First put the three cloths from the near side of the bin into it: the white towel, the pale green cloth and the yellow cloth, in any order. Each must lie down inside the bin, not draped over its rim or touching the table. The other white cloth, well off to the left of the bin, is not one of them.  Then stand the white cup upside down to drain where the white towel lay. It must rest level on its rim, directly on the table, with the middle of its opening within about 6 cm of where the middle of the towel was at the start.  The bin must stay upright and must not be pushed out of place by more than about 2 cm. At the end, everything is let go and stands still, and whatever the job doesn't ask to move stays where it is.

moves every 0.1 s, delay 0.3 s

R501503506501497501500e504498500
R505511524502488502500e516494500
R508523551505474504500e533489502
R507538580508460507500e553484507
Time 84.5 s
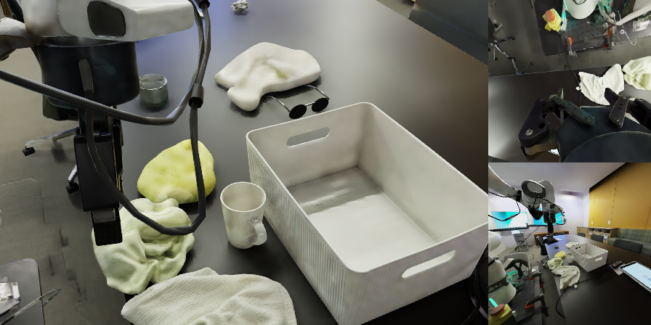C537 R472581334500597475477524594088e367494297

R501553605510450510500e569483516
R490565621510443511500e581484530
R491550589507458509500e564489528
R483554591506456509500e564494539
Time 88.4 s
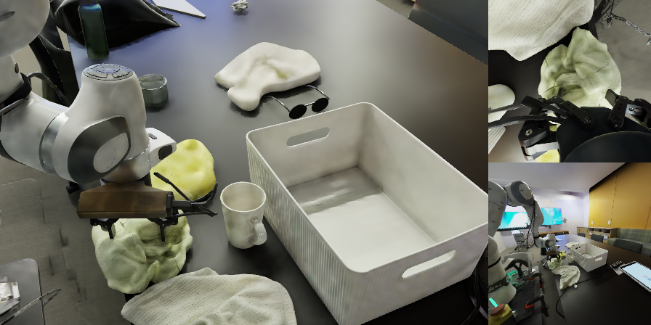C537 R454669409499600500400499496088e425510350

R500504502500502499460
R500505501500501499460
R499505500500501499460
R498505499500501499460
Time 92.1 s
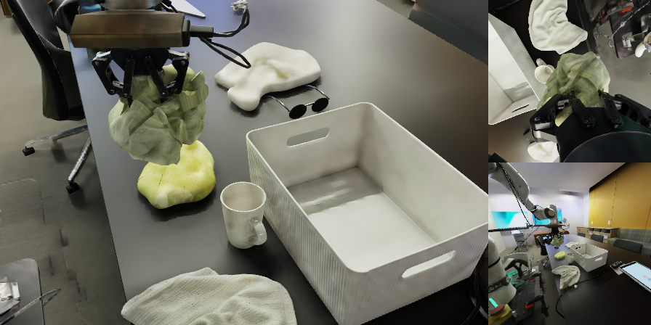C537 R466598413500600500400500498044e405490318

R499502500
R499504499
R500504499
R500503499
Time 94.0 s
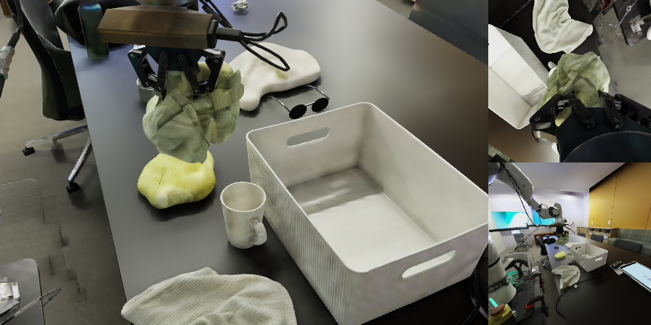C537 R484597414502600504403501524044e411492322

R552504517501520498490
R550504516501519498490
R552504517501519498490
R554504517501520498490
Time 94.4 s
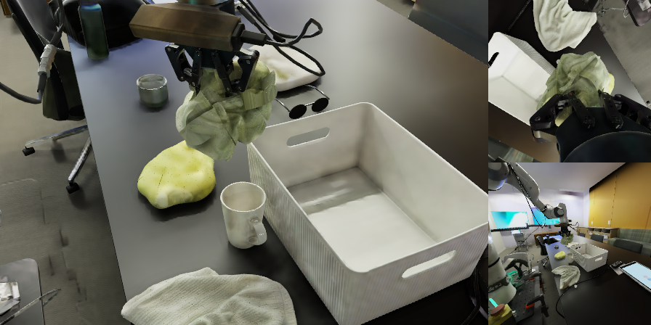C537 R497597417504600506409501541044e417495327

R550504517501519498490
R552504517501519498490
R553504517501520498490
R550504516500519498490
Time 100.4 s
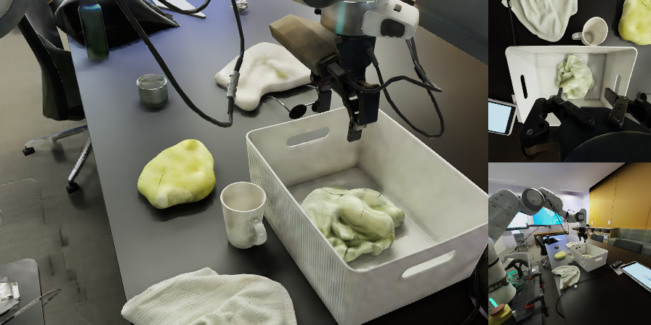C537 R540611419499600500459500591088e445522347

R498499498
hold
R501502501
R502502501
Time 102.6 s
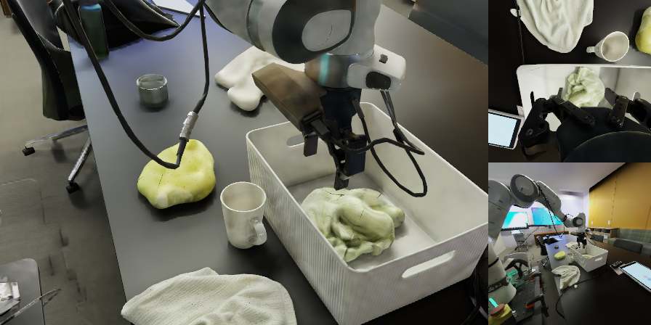C537 R530625398499600500458499591088e439509336

R428517439500497499500e459465461
R431515442500497499500e459469464
R436511447500497499500e461474468
R445508453e464478472
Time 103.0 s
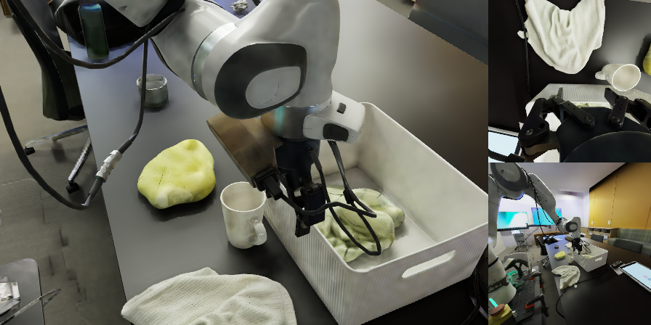C537 R512633382498600500455499589088e432501327

R456504462500498498500e469483477
R469500473e476487482
R482496484e482491487
R491493491
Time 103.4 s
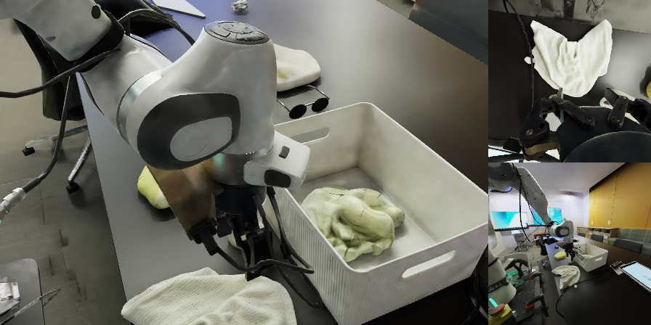C537 R497638371498600499453500588088e425496322

R497492495
R499493497
R500494498
R500495498
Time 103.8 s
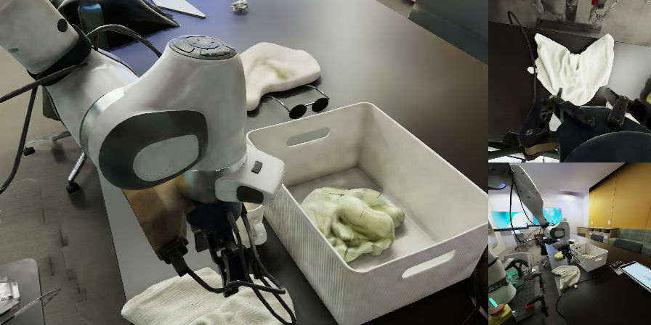C537 R493638367499600499452500588088e421494319

R499495498
R499496498
R499498499
hold
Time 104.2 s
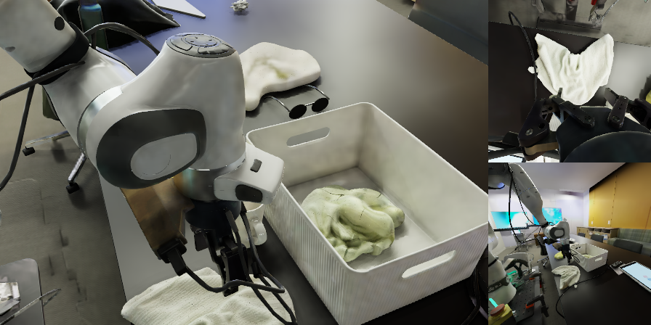C537 R493638367500600500452500588088e421494318

hold
hold
hold
hold
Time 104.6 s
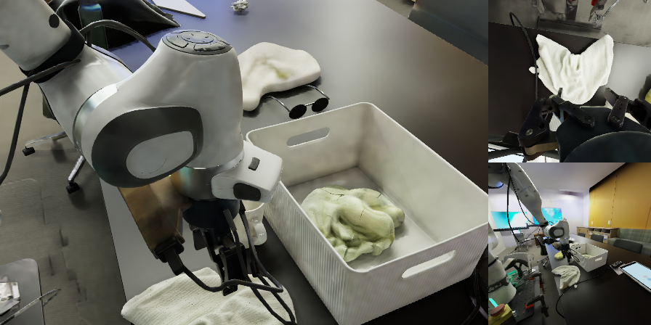C537 R493637367500600500452500588088e420493318

R499515497
R497530494
R495544492
R497540494
R499544496
R502546498
R503551498
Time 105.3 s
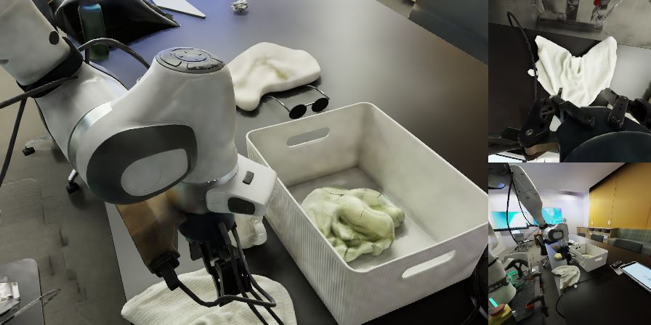C537 R490644365500600500451500587088e423495320

R503542498
R504544499
R506545501
R507544503
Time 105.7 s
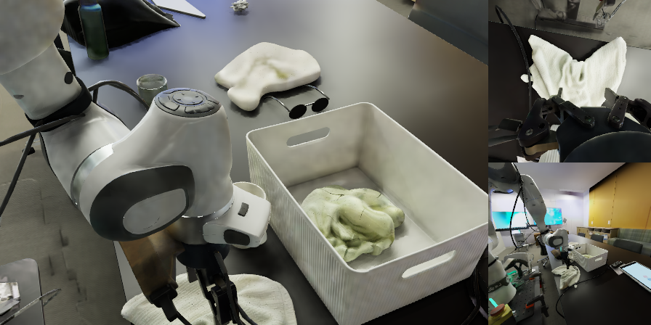C537 R489657363500600500451500587089e432500324

R508544503
R508534504
R509524504
R509515503499502500460
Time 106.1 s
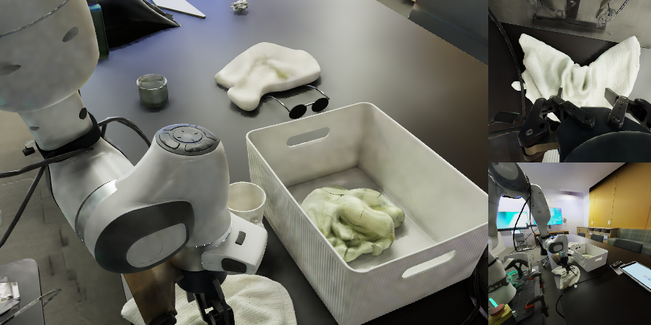C537 R488666363500600501451499587089e439505327

R508510503499502500460
R507509502499502500460
R505509502499502500460
R503510501499501500460
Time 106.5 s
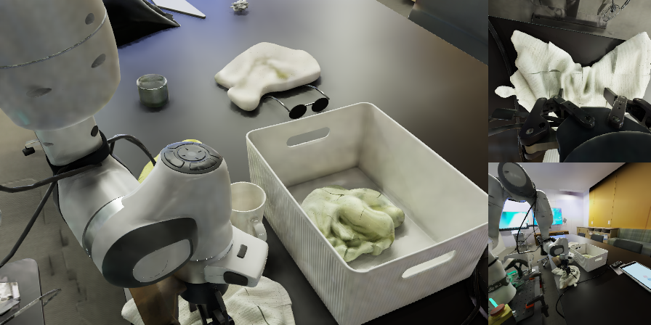C537 R489669363500600501451499587075e442508329

R501509501499501500460
R500507499499500500460
R500504497499500500466
R501503494499500500476
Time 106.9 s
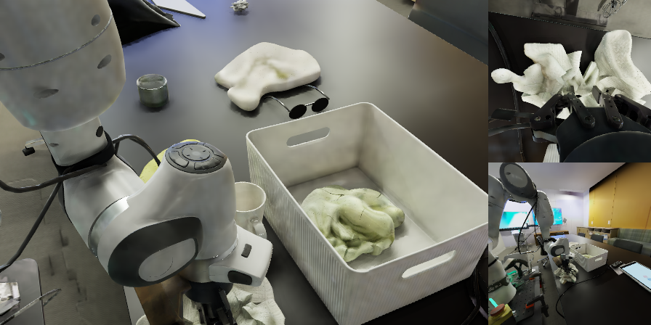C537 R490670365500600501452499588029e443508330

R502503491499500500485
R502503491499500500486
R502503491499500500486
R502503491
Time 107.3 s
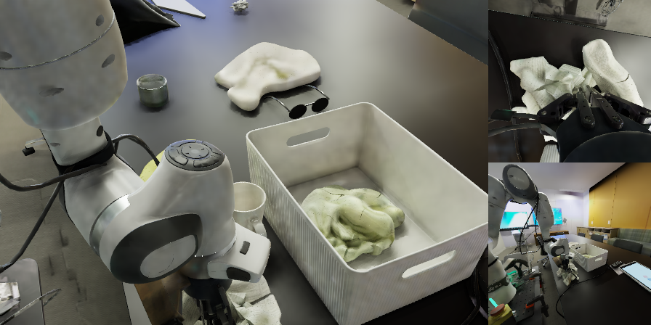C537 R490671366500600501452500588014e443509331

R502503491
R502503491
R502503491
R502479491
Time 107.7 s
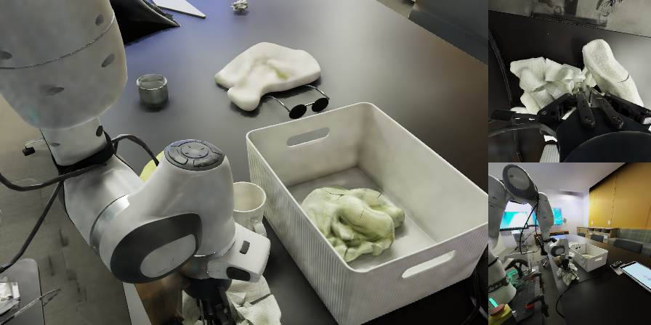C537 R490671366500600500452500588014e442509331

R502455491
R502431491
R501411492
R497423492
R491420492
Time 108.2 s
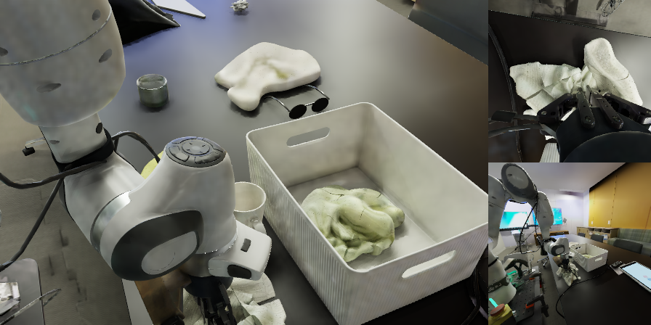C537 R491666365500600499452501588013e439506329

R486420491
R485414491
R486431491
R486427491502498501490
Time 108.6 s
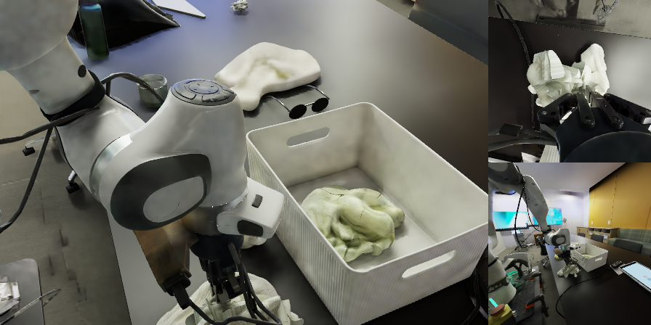C537 R494647366501600498454502589012e427497322

R486425491502498501490
R486417492502497501490
R491409495502497501490
R491429497502497501490
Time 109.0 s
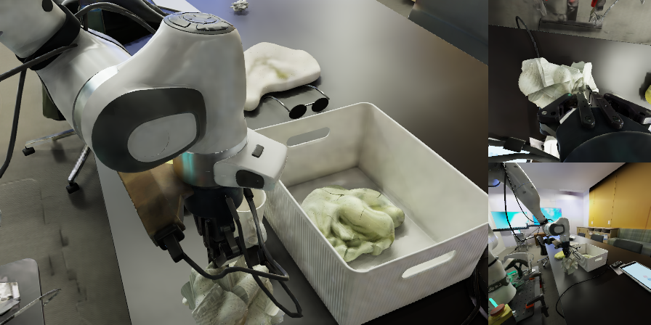C537 R494625365500600498455502589012e412491314

R493430499502497501490
R499431503501497501490
R506424509501497502490
R513419515502497501490
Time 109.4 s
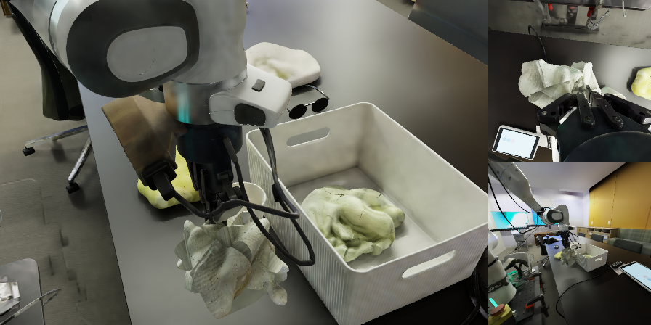C537 R494607365501600499455502589012e403489309

R517417519502497501490
R510440514502497502490
R502463509501497502490
R497483504501497503490
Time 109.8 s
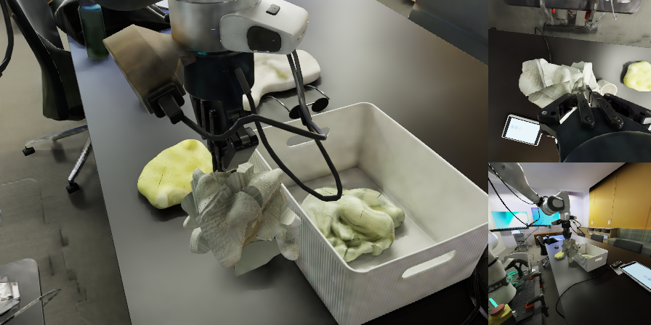C537 R500584369502600499455502589012e400488307

R494494502501497503490
R493495502501497503490
R493494501501497503490
R493492501501497502490
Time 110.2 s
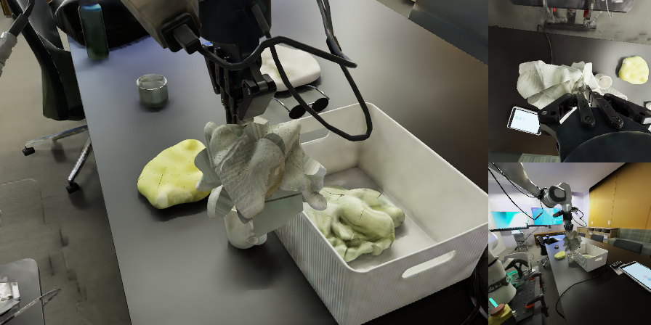C537 R502579370502600499455502589012e400488307

R493492501501497502490
R495493500501497501490
R496495499
R497497498
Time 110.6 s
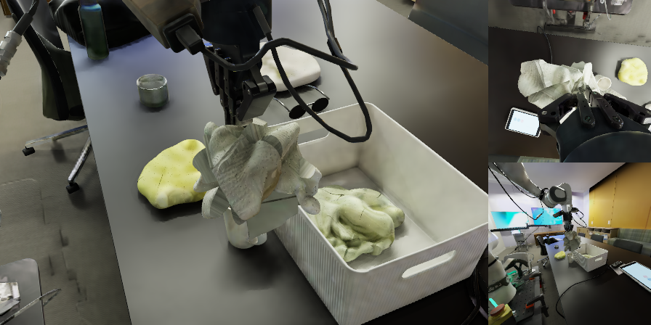C537 R501578371500600499453501588012e400488308

R497499498
R498500498
R498501499
R498502499
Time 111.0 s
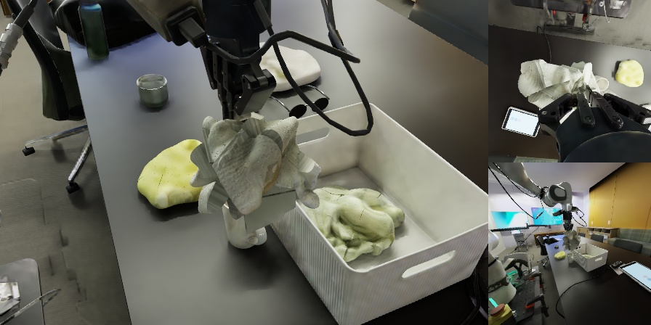C537 R500577371500600500452500588012e400488308

R498502499
R498502499
R499501499
hold
hold
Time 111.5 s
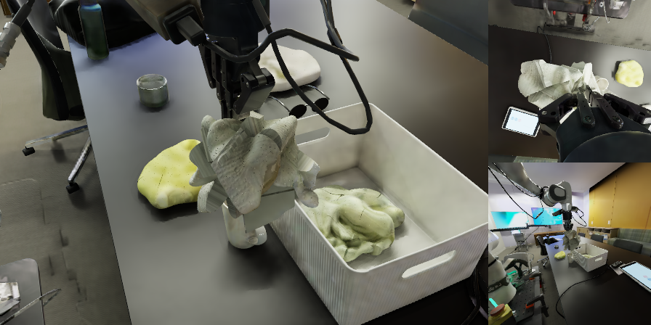C537 R500577370500600500452500588012e400488307

hold
hold
hold
hold
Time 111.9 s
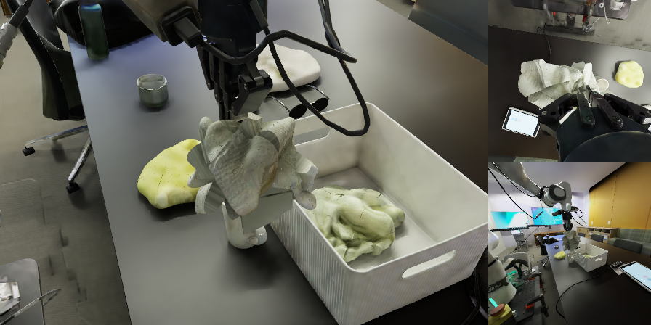C537 R499577370500600499452500588012e399488307

R513501510501501498490
R525501520502502497490
R535501529502502496490
R534502528501502497490
R538503531501503498490
R543504534501503497490
R547503537501503496490
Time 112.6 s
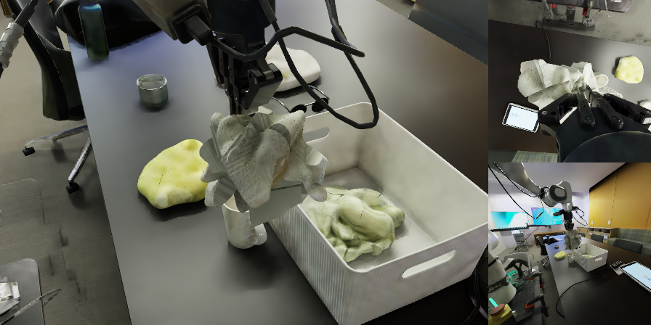C537 R505577375504600503452499588012e403489309

R541503531500503497490
R542503531499503497490
R544503533500504496490
R548503536500504496490
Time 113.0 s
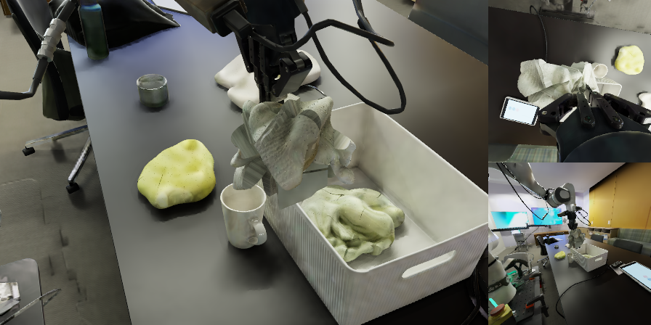C537 R515577383507600505453498588012e411490313

R541504531500503496490
R542505533499503496490
R544505534499503496490
R547504538500503496490
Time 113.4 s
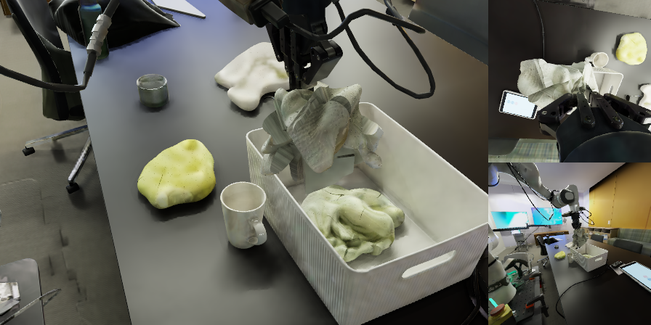C537 R525576390510599507454498589012e419493318

R541505533500503496490
R543506533500503496490
R544506534500504496490
R548505538500504495490
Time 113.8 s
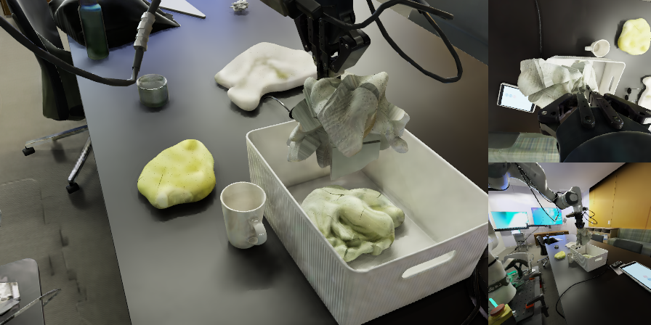C537 R533576396513599509455498589012e426496322

R541506533500504496490
R540515532499503497490
R540523531499503497490
R543529533499504497490
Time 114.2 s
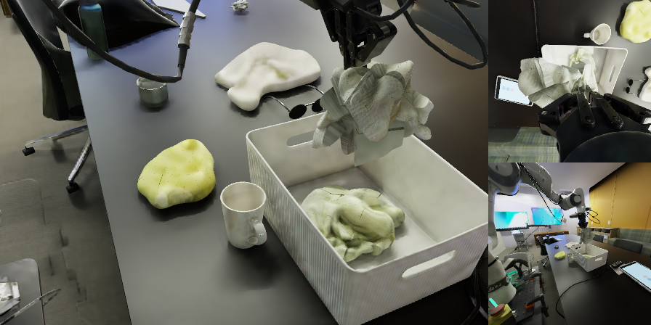C537 R543576404517598510456498590012e434501326

R535525526499503497490
R527534520498503499490
R519541514497503501490
R515549511496503502490
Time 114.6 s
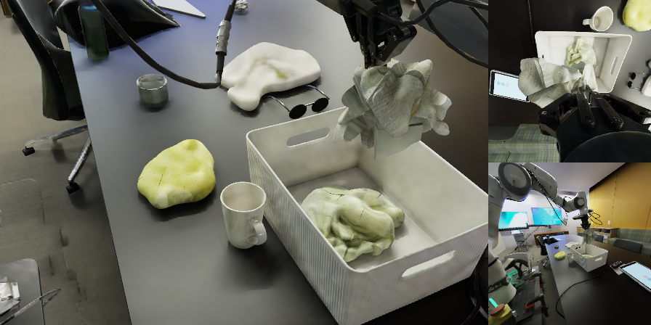C537 R551581410518598511457498590012e441508331

R513542509496502501490
R512544508496502501490
R511546507496502501490
R510551506496502501490
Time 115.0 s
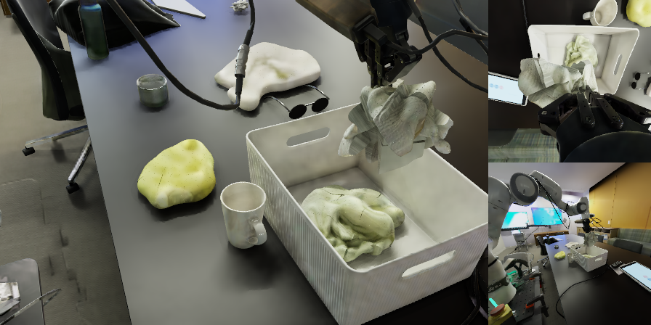C537 R554593412515598510458497590012e447514335

R509543506496502500490
R509545505496502501490
R509547505496502501490
R509551504495502501490
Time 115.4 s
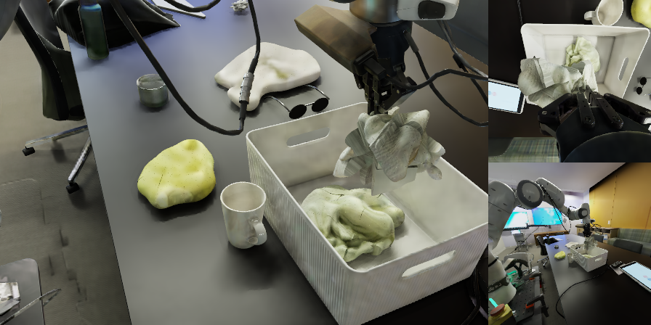C537 R554605413511599509458497591012e450519337

R509544505496502501490
R509547505496502501490
R509549505496501501490
R509553505496501501490
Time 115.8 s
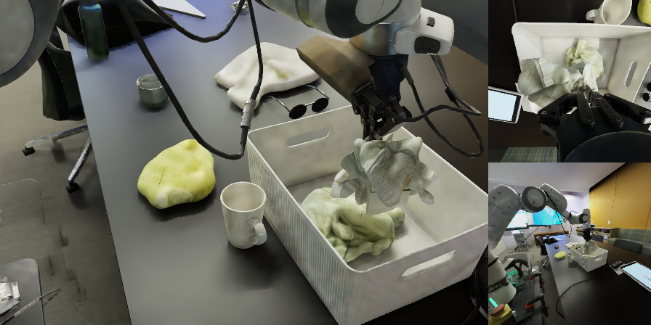C537 R554616412508599507458497591012e453524338

R509546505496501500490
R509548505496501500490
R508550505495501501490
R508551505495501501490
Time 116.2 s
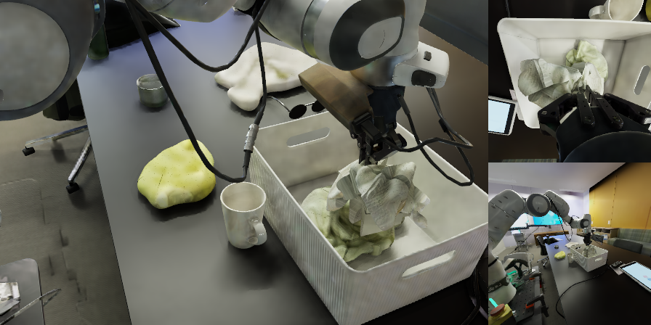C537 R554628412504600506458497591012e457530340

R508553505496500500490
R507554504496500499490
R507541504496500498540
R507528504496500498540
